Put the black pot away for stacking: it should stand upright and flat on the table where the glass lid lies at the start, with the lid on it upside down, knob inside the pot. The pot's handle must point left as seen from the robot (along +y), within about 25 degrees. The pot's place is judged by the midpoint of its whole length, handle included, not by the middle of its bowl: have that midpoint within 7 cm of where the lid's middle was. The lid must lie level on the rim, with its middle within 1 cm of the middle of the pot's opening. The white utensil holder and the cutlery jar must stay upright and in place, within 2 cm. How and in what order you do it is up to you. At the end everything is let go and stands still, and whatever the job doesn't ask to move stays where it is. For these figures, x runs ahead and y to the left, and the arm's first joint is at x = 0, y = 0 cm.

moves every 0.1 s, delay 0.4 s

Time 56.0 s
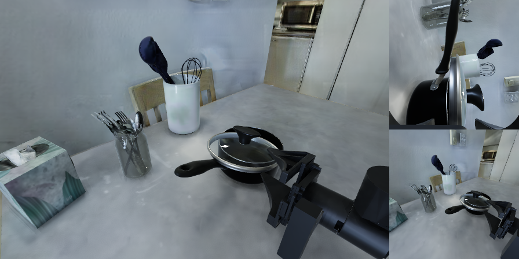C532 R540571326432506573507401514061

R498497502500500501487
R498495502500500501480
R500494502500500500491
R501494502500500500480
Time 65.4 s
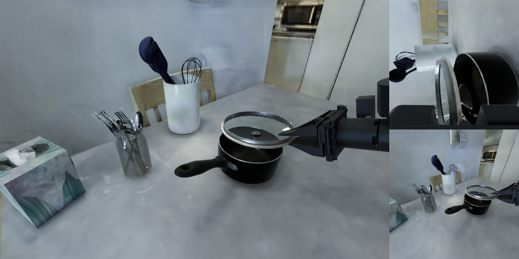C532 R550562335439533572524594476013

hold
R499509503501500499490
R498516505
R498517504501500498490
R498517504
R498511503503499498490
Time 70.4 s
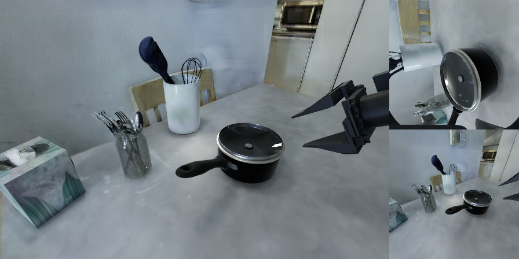C532 R556555329445556563540583461060

R519527483490501488500
R516521486492501490500
R512516489494500492500
R511514492495501493500
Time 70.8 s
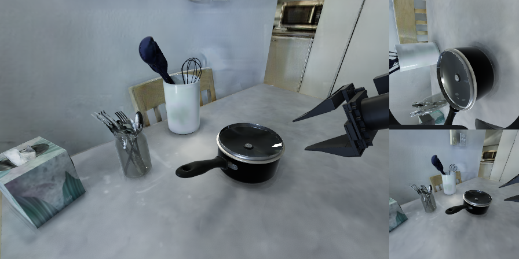C532 R557556328447558562541581459060

R509511495496501495500
R506509497498501496500
R503505499
hold
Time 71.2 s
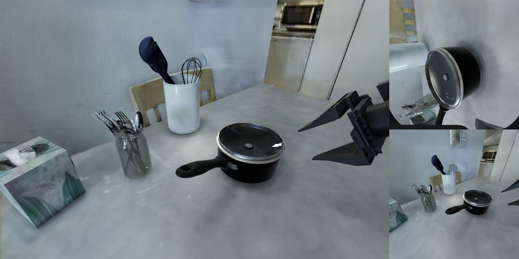C532 R559560325450564558545577455060

hold
R499498501
R499498500
R499498500
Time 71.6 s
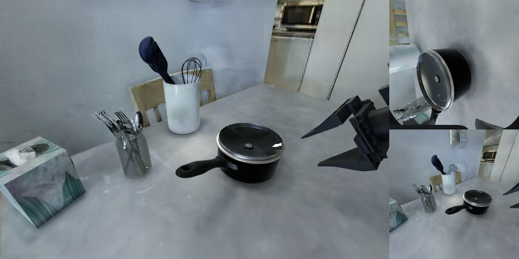C532 R561562324453568557548573452060

R499499500
R499498501
R499499501
R499499501
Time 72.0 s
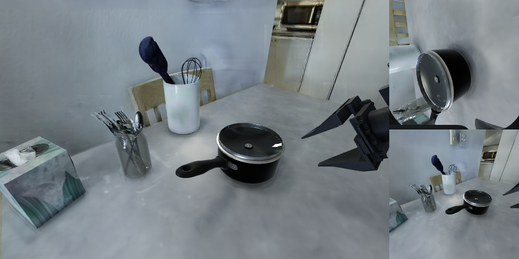C532 R562562324454568557548573452060

hold
hold
hold
R499498501
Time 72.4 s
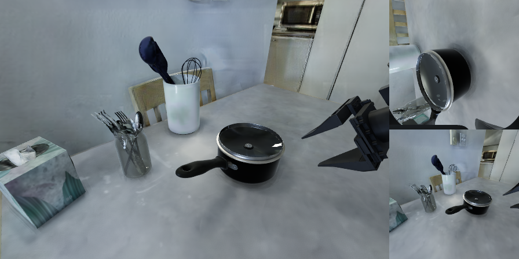C532 R561562324454568557548573452060

R499498501
hold
hold
hold
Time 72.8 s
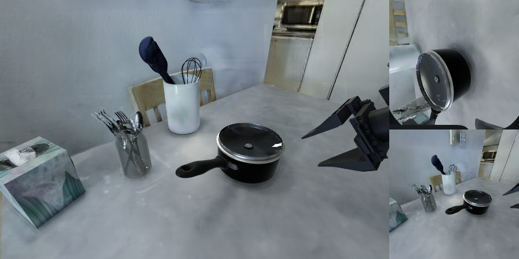C532 R561562324454568557548573452060

done
